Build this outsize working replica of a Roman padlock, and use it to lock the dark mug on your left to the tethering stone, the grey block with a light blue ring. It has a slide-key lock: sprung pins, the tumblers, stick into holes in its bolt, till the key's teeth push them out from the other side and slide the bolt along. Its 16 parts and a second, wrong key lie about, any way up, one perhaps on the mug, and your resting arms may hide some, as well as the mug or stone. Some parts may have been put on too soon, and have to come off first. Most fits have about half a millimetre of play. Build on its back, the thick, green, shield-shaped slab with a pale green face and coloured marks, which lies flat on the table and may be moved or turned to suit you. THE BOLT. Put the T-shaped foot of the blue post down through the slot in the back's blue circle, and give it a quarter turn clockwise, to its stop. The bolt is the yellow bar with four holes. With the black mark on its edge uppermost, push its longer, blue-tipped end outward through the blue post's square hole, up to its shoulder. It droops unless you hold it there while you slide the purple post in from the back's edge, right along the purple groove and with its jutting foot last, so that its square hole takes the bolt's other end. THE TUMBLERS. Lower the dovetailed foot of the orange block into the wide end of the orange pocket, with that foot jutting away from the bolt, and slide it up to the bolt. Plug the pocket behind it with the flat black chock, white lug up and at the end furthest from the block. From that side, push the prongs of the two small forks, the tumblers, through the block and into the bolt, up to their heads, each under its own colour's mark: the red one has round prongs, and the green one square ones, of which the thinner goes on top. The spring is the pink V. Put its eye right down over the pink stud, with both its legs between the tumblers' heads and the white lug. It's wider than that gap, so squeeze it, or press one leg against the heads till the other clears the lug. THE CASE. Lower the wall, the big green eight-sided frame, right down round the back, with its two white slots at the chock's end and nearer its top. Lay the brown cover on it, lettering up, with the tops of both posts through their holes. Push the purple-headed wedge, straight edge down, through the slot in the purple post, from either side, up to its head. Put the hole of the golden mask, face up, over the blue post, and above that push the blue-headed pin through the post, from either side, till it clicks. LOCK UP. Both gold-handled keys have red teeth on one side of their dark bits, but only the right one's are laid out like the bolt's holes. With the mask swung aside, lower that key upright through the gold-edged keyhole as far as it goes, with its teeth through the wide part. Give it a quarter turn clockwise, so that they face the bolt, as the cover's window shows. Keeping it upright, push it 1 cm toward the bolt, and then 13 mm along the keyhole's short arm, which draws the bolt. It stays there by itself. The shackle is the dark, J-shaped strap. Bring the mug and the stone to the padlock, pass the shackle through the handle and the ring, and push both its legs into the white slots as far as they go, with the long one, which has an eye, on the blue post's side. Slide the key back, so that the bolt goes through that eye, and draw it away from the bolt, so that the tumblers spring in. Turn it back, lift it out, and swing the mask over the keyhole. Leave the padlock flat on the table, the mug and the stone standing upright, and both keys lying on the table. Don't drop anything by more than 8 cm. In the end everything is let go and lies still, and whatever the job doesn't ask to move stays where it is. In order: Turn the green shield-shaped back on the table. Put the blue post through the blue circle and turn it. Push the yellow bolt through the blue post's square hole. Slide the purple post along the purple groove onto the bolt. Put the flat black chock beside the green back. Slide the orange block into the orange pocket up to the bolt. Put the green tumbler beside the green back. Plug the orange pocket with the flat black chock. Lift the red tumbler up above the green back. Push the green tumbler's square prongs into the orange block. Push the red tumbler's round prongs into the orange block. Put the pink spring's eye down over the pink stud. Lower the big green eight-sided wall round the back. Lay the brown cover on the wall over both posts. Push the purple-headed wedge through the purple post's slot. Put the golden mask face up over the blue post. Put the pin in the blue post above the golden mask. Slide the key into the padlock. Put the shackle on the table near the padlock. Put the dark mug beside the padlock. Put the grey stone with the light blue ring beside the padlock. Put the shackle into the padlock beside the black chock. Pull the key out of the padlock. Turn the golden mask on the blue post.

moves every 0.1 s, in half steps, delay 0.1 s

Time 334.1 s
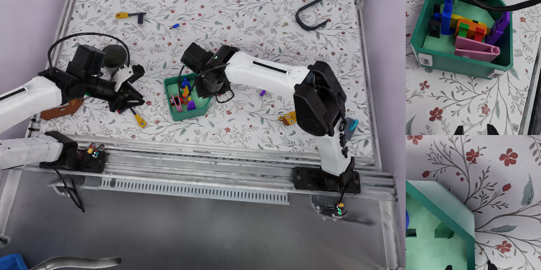C571 R503704360494597524597500525028 L451691345573568506534472410018

hold
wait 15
R502490498 L491480511502498504540
R502478494 L479462523507496510540
R503462490 L458450539511494517540
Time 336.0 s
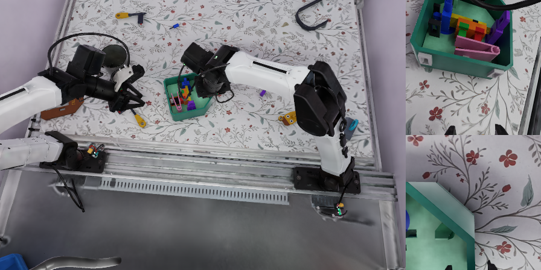C571 R503704360494597525597500525028 L450690345573568506535471411056

R505446486 L441444550518492525530
R503436488 L434458540518494527524
R509418489502506504517 L422480531514496533511
R515408489504512504517 L413494527512498537500
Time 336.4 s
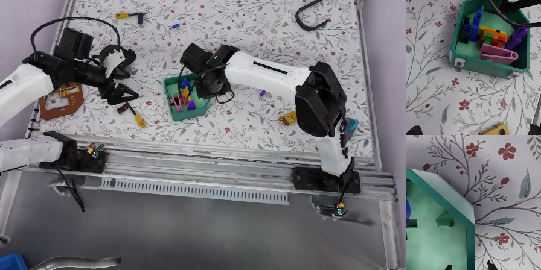C571 R504701358495597524597499526033 L443682354566573516541482411085

R523412487504516502511 L411498527512500537500
R533430490504524500500 L405502524510502539500
R542452494504532498500 L403506520506504542500
R550470497504536496500 L403508516504506542500
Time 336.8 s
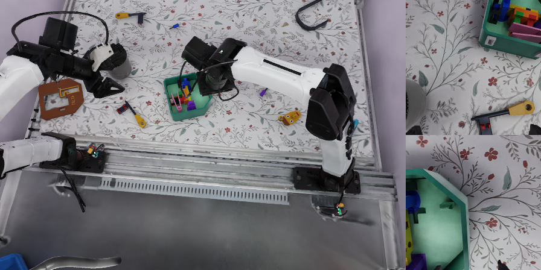C571 R506692357496596526598499518044 L430681359554581522546494411085

R556482499506538496500 L400506508500508542500
R562490498506540494500 L398506502498510542500
R564494498506540494500 L398506496496512542500
R560492500508540496500 L395506488492514541500
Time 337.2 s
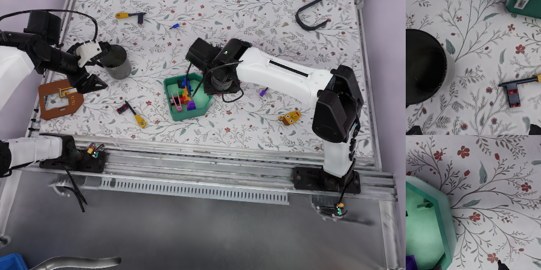C571 R512691356502596529600497503044 L416681362539589523545504411085

R562494500508542496500 L395506480488516541500
R562494502510542497500 L398506474486516539500
R562492504510542497500 L400508466484518537500
R564494506512544497500 L401512458480520535500
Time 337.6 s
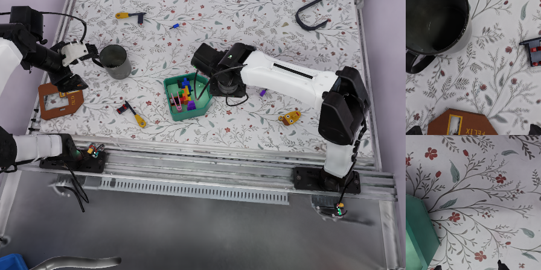C571 R519693354509595531599494488044 L402682361525595519541508409085

R563492508512542497500 L405514456478520531500
R567494508514544497500 L417534457478520527500
R569496508516544497500 L431552456477520523500
R563494508516542499500 L445558459479518519500
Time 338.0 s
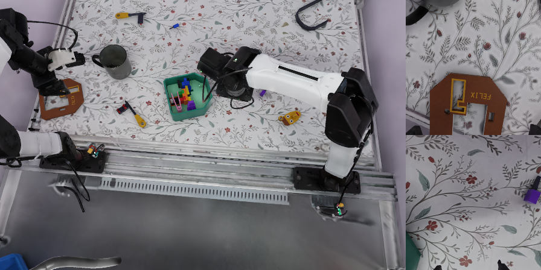C571 R526693354517593533596493471044 L389686357514598512535506407085

R569496510518546499500 L466574464481516513500
R571496510520548499500 L478576475487512511500
R563496508518540499500 L487560485492510506500
R561498508518538499500 L489538491494506506500
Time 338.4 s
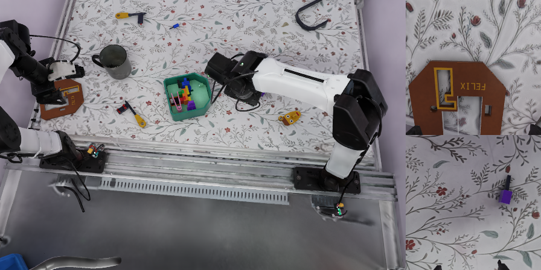C571 R534695353524590535589495454044 L386696353511599504530500405085

R555498511518534499500 L492516494498504506500
R555500509516532499500 L492510492496502504500
R547502513514526499500 L495510486494502502500
R537504516510520499500 L495510482492502502500
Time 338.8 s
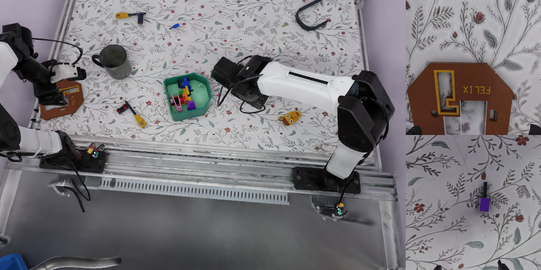C571 R540696353528588538583497444044 L385697355509599506529503404085

R529506516508516500500 L497510482492500502500
R527506516506512500500 L497506486494500502500
R527510514506510498500 L499504490
R529510514504510498500 L500502494
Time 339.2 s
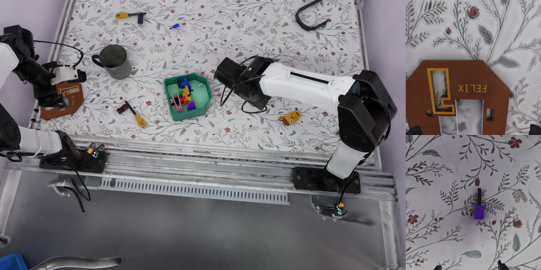C571 R542698354529588539581499441044 L385698353508600504528502404085

R527508512504510498500
R523502511504508498500
R521500509504508496500
R518498507504506496500
